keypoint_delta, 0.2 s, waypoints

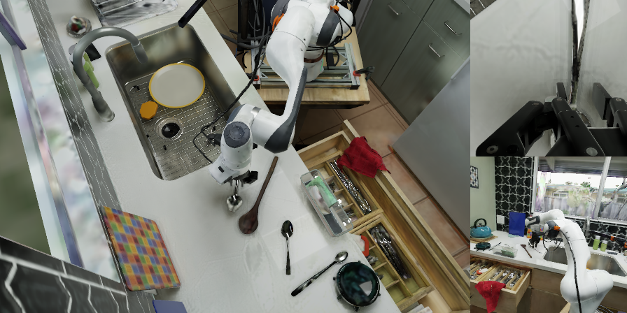R 10 1099 447, 1 100 2, 99 -1 -11, 34. Camera 1382, 0 89 45, 100 0 0

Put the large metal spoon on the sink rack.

R502511501492501496501501494
